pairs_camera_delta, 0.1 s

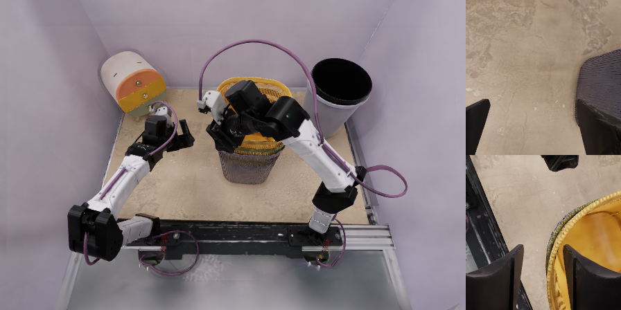R -36 -43 698, -67 9 74, 38 -81 45, 42. L -201 -56 921, 19 -35 92, 95 -18 -26, 88. Camera 952, 1 -48 -88

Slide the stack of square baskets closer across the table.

R: position x=-12 y=+8 z=-7 rotation rx=+0.1 ry=-3.4 rz=-3.2 grip=+3 | L: position x=+0 y=+0 z=+0
